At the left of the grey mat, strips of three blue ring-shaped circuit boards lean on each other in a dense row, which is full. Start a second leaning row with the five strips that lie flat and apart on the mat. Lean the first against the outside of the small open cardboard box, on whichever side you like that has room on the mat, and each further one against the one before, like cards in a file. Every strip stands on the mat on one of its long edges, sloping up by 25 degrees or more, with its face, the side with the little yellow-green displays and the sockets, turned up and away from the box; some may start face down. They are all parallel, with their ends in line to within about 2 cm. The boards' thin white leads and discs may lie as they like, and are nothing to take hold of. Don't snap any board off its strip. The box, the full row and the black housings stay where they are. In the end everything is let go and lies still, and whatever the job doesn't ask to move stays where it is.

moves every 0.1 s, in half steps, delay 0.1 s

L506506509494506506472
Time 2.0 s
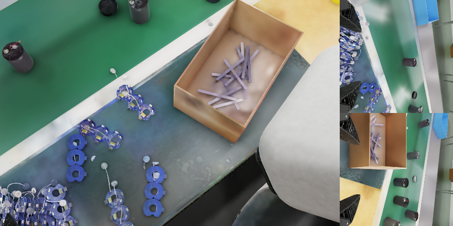C571 R600687373429558540551502586093e638667266 L408687264480558579597500525093e495676191

L512514515489512512472
L527528532480524523476
L538540544470534530489
L551552561461546537500e472468445
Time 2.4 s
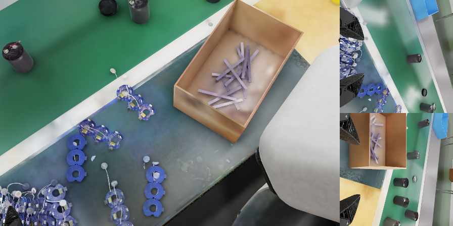C571 R600687373429558540551502586093e638667266 L411691269481565573598518509065e493674187

L557560569456554540500e449460447
L565564572454560539500
L565564572457564536500
L561564570459566533500
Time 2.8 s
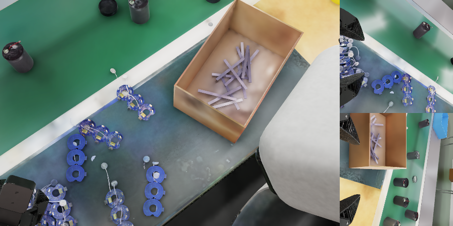C571 R600687373429558540551502586093e638667266 L422703283486581557583541462065e481667182

L559562571458568530500
L559562571459570525500
L554562570460572524500
L550560569462572520500
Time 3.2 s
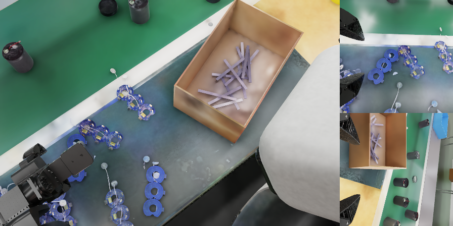C571 R600687373429558540551502586093e638667266 L434716297492593537544536418065e463661192

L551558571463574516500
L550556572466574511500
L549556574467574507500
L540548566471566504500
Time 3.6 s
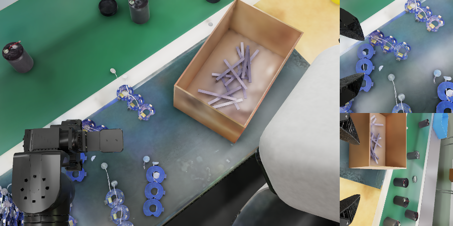C571 R600687373429558540551502586093e638667266 L445728310498599514490514401065e455659215

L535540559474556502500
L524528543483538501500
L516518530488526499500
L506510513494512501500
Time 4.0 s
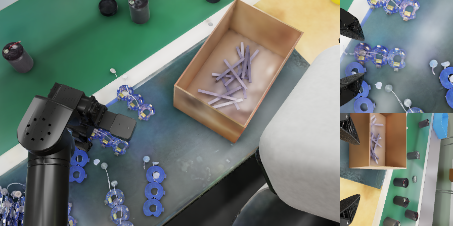C571 R600687373429558540551502586093e638667266 L450735319500600500460500408065e454658234

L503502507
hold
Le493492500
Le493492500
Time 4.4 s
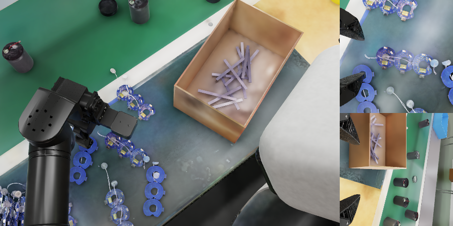C571 R600687373429558540551502586093e638667266 L451735320500600500459500409065e454657237

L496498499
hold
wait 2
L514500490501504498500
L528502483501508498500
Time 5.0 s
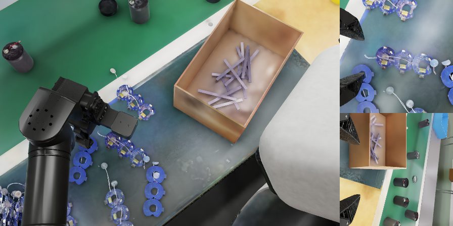C571 R600687373429558540551502586093e638667266 L451734320500600500458500409065e454656236

L552506470498514499500
L567508461498518499500
L571512459500520500500
L564514459500518500500
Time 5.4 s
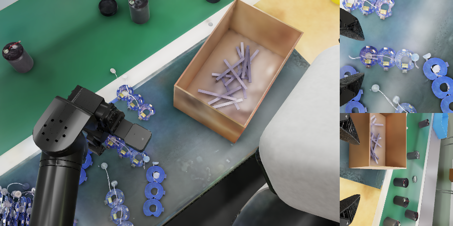C571 R600687373429558540551502586093e638667266 L463735313500600501448500414065e454658231

L543524471498512499500
L523532484
L510526492e497496501
L508518496e495494504
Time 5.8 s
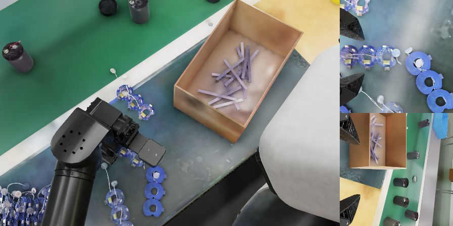C571 R600687373429558540551502586093e638667266 L469740310501600500444501417065e455660228

L497508498499500502492
L498504499500500500492
L500502500500500500484
L498502499500500500484
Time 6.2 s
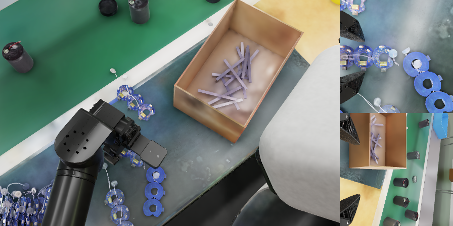C571 R600687373429558540551502586093e638667266 L469741310500600500444500417055e455660228

L498502499500500500484
L498502499500500500484
L498502499500500500492
L498502499500500500492
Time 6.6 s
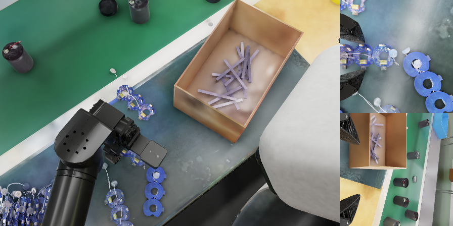C571 R600687373429558540551502586093e638667266 L469741310500600500444501417053e454659228

L498502499500500500492
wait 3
L498496499
L498492499
L512480503505500496490
L528468509513500492490
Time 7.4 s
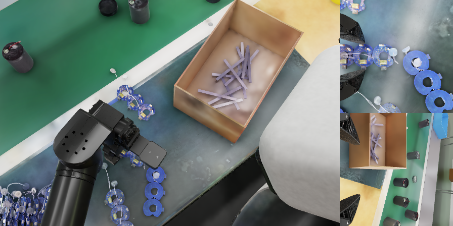C571 R600687373429558540551502586093e638667266 L470739310501600501444502417053e454659225

L554464512526500483490
L577464515536498476490
L600472516546498468490
L613478518553500464490
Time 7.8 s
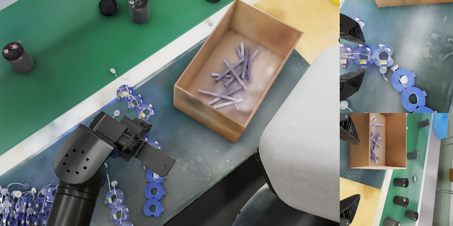C571 R600687373429558540551502586093e638667266 L484732315518595528447533422053e455660215

L619486512554500462490
L619488512554498462490
L606496506545498465490
L593500502537500470490
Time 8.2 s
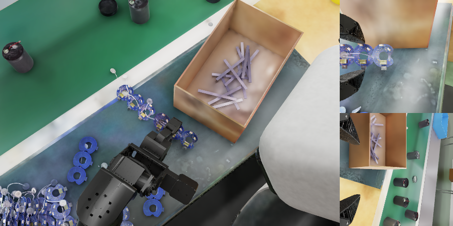C571 R600687373429558540551502586093e638667266 L508729319540568561462573443053e460662201

L562504501526500479490
L544506498517500485490
L521502502507498493490
L508504498
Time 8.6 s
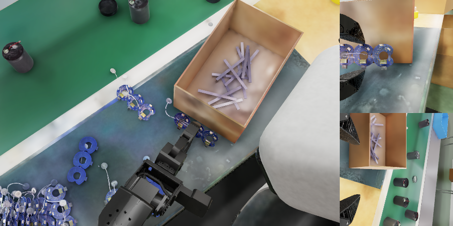C571 R600687373429558540551502586093e638667266 L517730319546554570470584455052e464665197

hold
L503496502
L503496502
L503496502
hold
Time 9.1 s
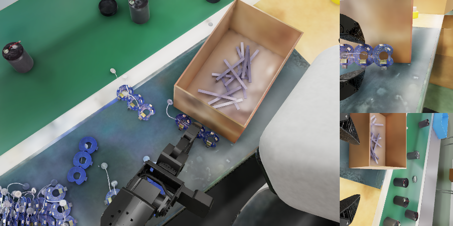C571 R600687373429558540551502586093e638667266 L517729319546554570471584454052e465665197

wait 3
L503506507
L508512513
L512518518
L514520522
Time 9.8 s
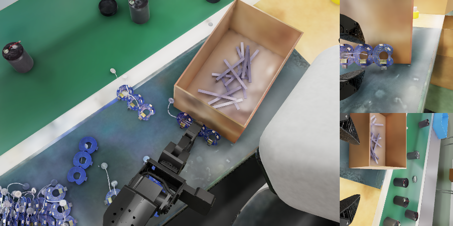C571 R600687373429558540551502586093e638667266 L519731322546554570471584454052e466667198

L511516517
L508510510
L505506503502502501514
L503502499502502501507
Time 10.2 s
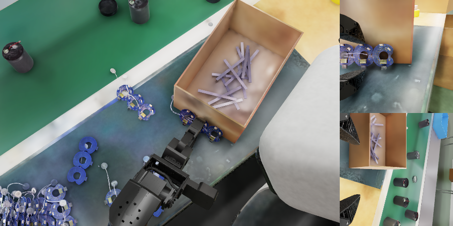C571 R600687373429558540551502586093e638667266 L520733324546554571471584455053e468669201

L501502498500500500505
hold
hold
hold
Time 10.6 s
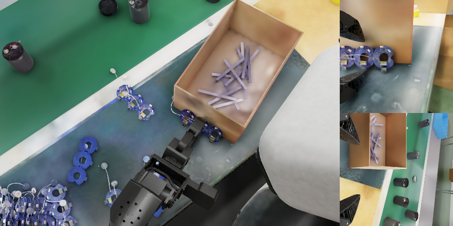C571 R600687373429558540551502586093e638667266 L520734324546554571471584455059e467668201

hold
L498498496
L497494493
L482486491495502504500
L470480492492502509500
L438476509482504519506
L420480519469504528506
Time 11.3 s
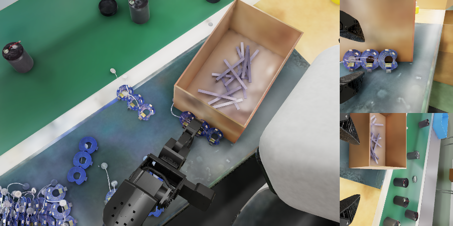C571 R600687373429558540551502586093e638667266 L515732321544563564465577447060e464666204

L391482547462508539500
L385492560454512544500
L383498578451512544500
L389506580448512545500
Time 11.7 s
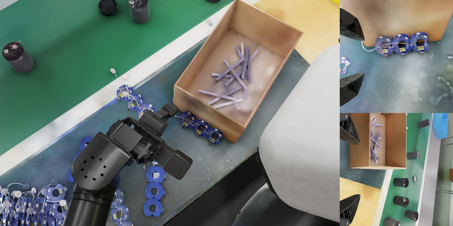C571 R600687373429558540551502586093e638667266 L492733330524591533442541430064e459662227

L406506576454510539500
L420506569460508531500
L446506545471506522500
L461500529480504515500
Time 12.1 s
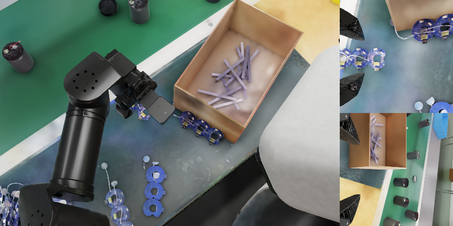C571 R600687373429558540551502586093e638667266 L476734342504600505432506427064e463653257

L481502511490502508500
L491498506
L496500499
hold
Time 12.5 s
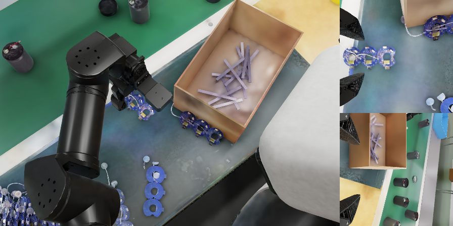C571 R600687373429558540551502586093e638667266 L474735344500600500431500428064e466648266

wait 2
L498510499
L500520500
L502528497
L504530498500498500500
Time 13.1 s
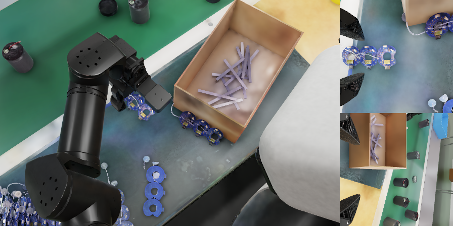C571 R600687373429558540551502586093e638667266 L474738344500600501431501428064e467649266

L502524497
L502516497
L501506498498500499492
L501504498498500499492
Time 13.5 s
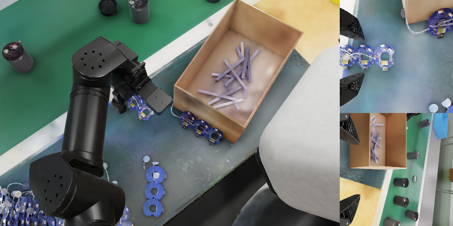C571 R600687373429558540551502586093e638667266 L474741343500600500432500427063e468649267

L502500501500500500484
L502500501500500500484
L502500501500500500484
L500500500500500500485
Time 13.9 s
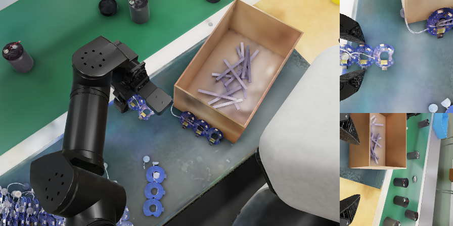C571 R600687373429558540551502586093e638667266 L474741343500600500432500427052e468649267

L500500500500500500492
L500500500500500500492
L500500500500500500492
hold
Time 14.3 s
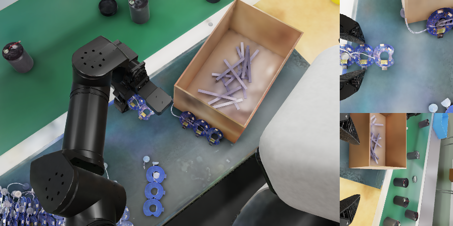C571 R600687373429558540551502586093e638667266 L474741343500600500432500427052e468649266

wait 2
L501496498
L503490499
L516478491509498494490
L528468483518496488490
L553466461532494478490
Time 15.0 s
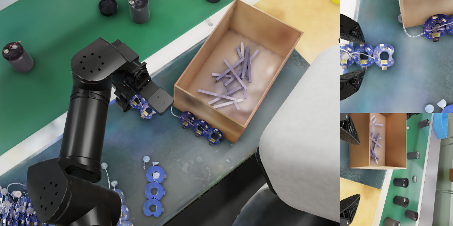C571 R600687373429558540551502586093e638667266 L477737342504600506433507427052e464653256

L577464450542490470490
L597472430551490460490
L610476422557490454490
L607490415553490456490
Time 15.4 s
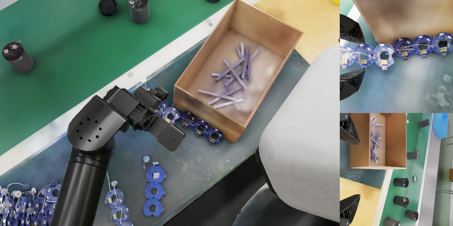C571 R600687373429558540551502586093e638667266 L496730333528585544446552433052e459662226

L606498421551492457490
L591512440539494463490
L571524456526494472490
L546524482514496483490
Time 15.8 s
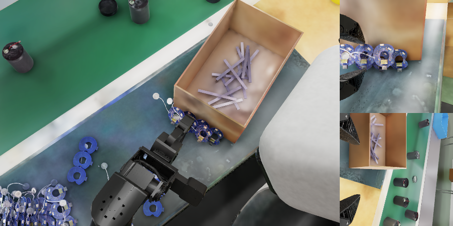C571 R600687373429558540551502586093e638667266 L515729323545557569467582454052e463665201

L526530493504498493490
L513514506
L507510504
L502504504500500500514
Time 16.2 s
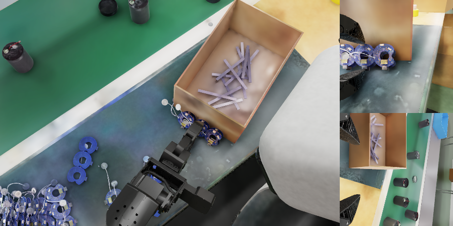C571 R600687373429558540551502586093e638667266 L519734322546554570470584455052e467667199

L499502502500500500508
L499498502500500500505
hold
hold
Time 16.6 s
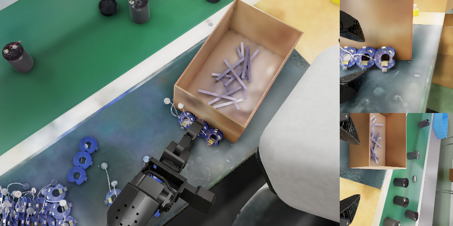C571 R600687373429558540551502586093e638667266 L519734322546554570470584455059e467667200

hold
L497496498
L496492495
L481486478497502505500
L470482463493504510500
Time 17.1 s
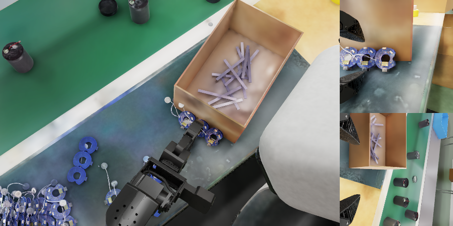C571 R600687373429558540551502586093e638667266 L518732320546555569469583454059e464665198

L445480439487510523506
L430480422482514531506
L410488411475520541500
L403498404470526548500
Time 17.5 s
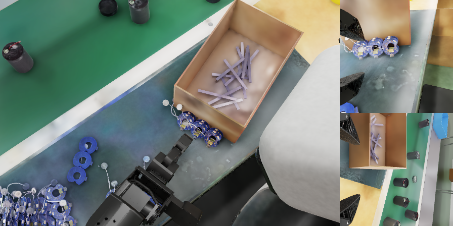C571 R600687373429558540551502586093e638667266 L505730305539573555448567447064e456655193

L394504403469530549500
L394508403466530547500
L396512404463532545500e475470512
L400512404462534542500e482484519
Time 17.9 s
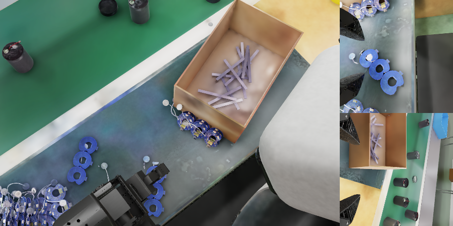C571 R600687373429558540551502586093e638667266 L484733283519595526418530451064e447644193

L410510423468528534500
L424508434471524526500
L447506453479516517500
L467504473486510510500
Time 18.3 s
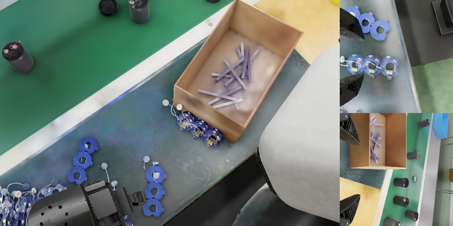C571 R600687373429558540551502586093e638667266 L469734268502600503407503463064e445643196

L486502486492506504500
L495502497
hold
hold
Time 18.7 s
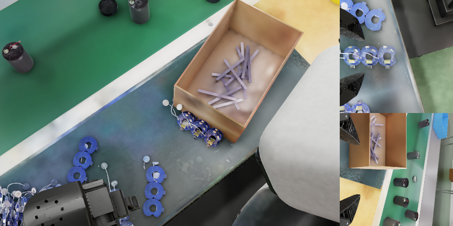C571 R600687373429558540551502586093e638667266 L467734267500600500406500465064e445643198

L500510500
L501520498
L504528498500498500500
L505532496
L504524498
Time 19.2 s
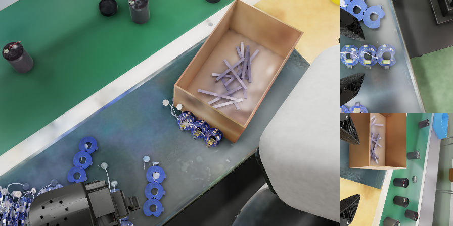C571 R600687373429558540551502586093e638667266 L467739267500600500406500465064e445644198

L502516497
L501508498500498500492
L502504497500498500492
L501502498500500500484
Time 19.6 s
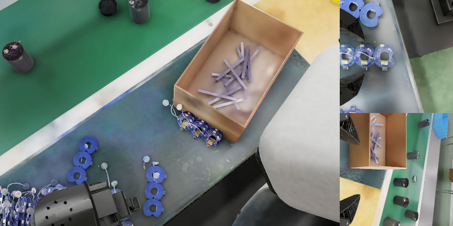C571 R600687373429558540551502586093e638667266 L467741267500600500407500464059e446645198

L500500500500500500484
L500500500500500500484
L501500498500500500484
L500500500500500500492
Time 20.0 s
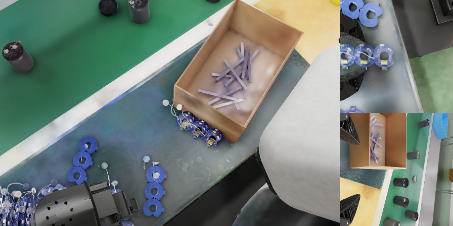C571 R600687373429558540551502586093e638667266 L467741267500600500407500465053e446645198

L500500500500500500492
L500500500500500500492
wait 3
L500496500
L500490500
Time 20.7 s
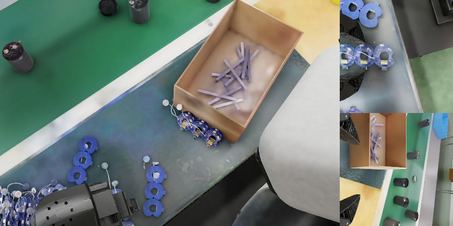C571 R600687373429558540551502586093e638667266 L467741267500600500407500465053e446645198

L508480510505496496490
L516470523509492494490
L537464542519486486490
L553462557525480481490
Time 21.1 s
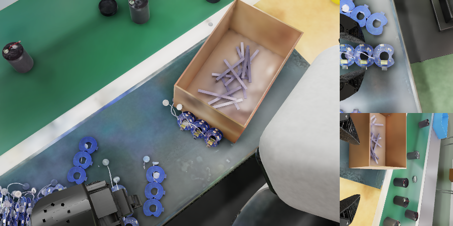C571 R600687373429558540551502586093e638667266 L472736272506599508409509459053e446644195

L569468570531474475490
L582472582536472468490
L587480582534472463490
L587486585534472460490
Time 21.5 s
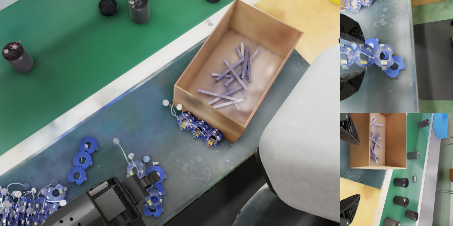C571 R600687373429558540551502586093e638667266 L487730289523591535424540448053e449646191

L590492585532472459490
L591498583530474455490e559568494
L585506578527478456490e565574503
L577512578525478459490
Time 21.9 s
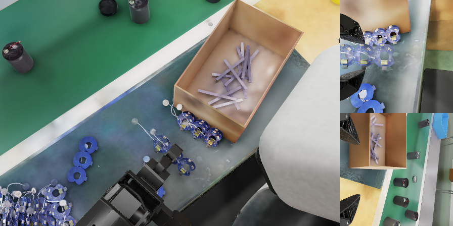C571 R600687373429558540551502586093e638667266 L506728307540569560451572450053e458656190

L562520566518484469490
L555526551511490476490
L532524536504494486490
L519520525502498494490
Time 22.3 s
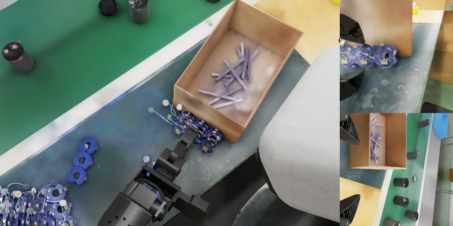C571 R600687373429558540551502586093e638667266 L516732318545555570470583454053e467666194

L507514514
L507508507
L503502502500500500514
L503500502500500500507
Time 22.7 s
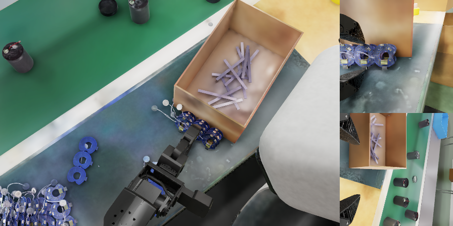C571 R600687373429558540551502586093e638667266 L517734320545555570470584454054e469668196

hold
hold
hold
hold
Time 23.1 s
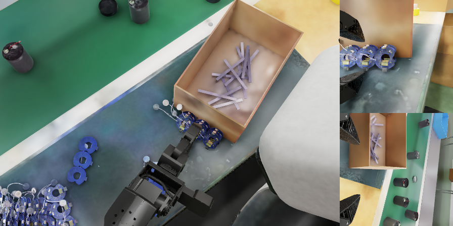C571 R600687373429558540551502586093e638667266 L517734320546555570470584454059e469668196

L499498497
L497496493
L482488483499498502500
L467480478498494506500
L438480470492488519492
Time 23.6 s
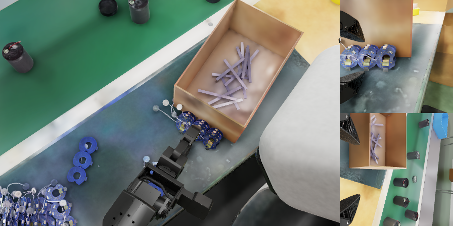C571 R600687373429558540551502586093e638667266 L514732317543556571469583453059e468666193

L420480465485484526492
L395484466480476537484
L381490469477472545485
L381492469476470547489
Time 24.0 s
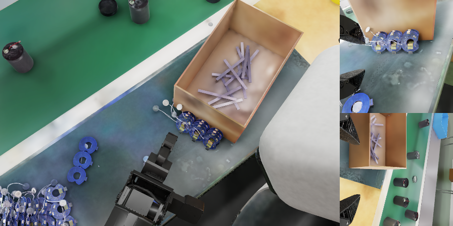C571 R600687373429558540551502586093e638667266 L493731310513575565459564435044e465661187

L379496469476470547495
L380498470474470545500
L379500472474470545500
L381502476473470544500
